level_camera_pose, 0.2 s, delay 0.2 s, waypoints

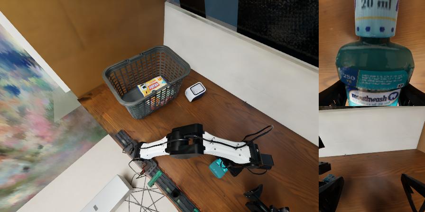R 438 638 -23, 74 8 67, 67 2 -74, 97. L 329 737 122, 4 99 9, 59 5 -81, 67. Camera 819, 0 85 52, 100 0 0
R609659244574508567567502426097 L582684280504599509559505419067

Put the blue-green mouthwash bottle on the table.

L581696280499599511558509419061
